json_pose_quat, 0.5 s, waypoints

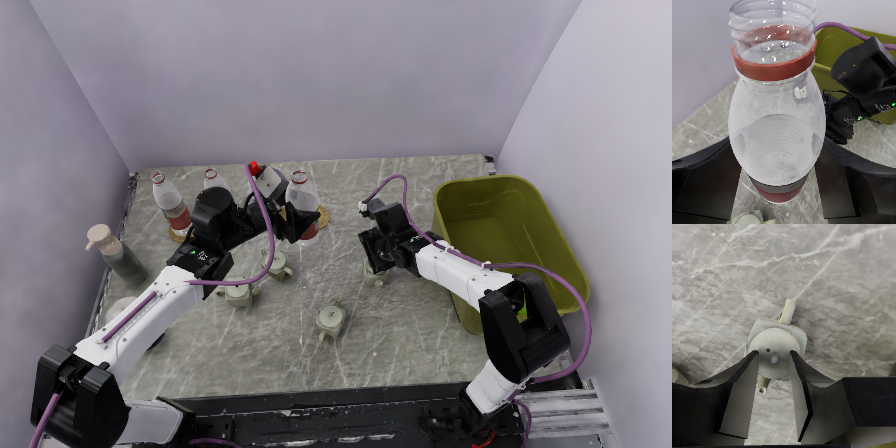R 362 -137 91, 55 26 -80, 42 -91 0, 30. L 366 25 323, 55 -83 -5, -83 -55 -1, 61. Camera -124 -5 955, 57 -4 -82, -6 -100 0
{"right": {"position": [0.362, -0.137, 0.091], "rotation": [0.069, -0.925, -0.204, -0.312], "gripper": 0.030}, "left": {"position": [0.366, 0.025, 0.323], "rotation": [0.323, 0.638, -0.345, 0.608], "gripper": 0.061}}

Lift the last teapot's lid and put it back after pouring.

{"right": {"gripper": 0.013}, "left": {"rotation": [0.323, 0.638, -0.345, 0.609], "gripper": 0.057}}
